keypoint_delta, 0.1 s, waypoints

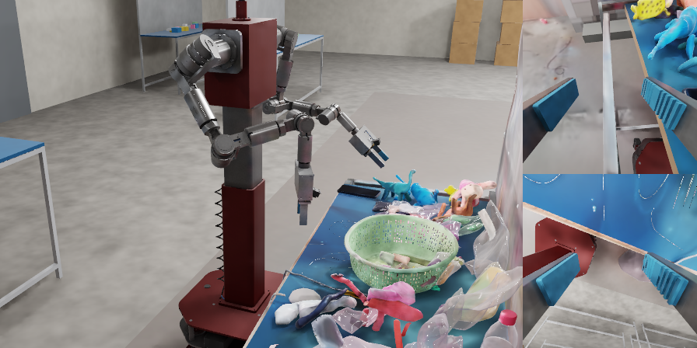R 130 735 1628, -1 100 1, 2 1 -100, 74. L 514 758 2237, 69 68 -26, -40 5 -92, 74. Base. Camera 847, 0 34 94, 100 0 0

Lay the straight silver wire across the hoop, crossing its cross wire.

R500500500500500501500500501 L500501501500499500500499500 B526515500
